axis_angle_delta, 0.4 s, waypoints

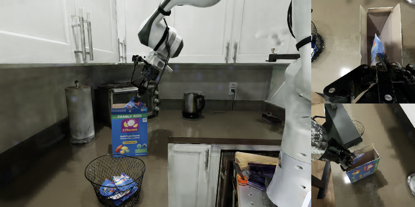R 584 -189 278, 41 27 -87, 49 -87 -4, 4. Camera 204 519 447, 36 -90 -23, -93 -37 0

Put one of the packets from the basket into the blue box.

position: 0.3 0.0 -4.1; rotation: -0.67 -0.74 0.00 2.0; gripper: 0.2
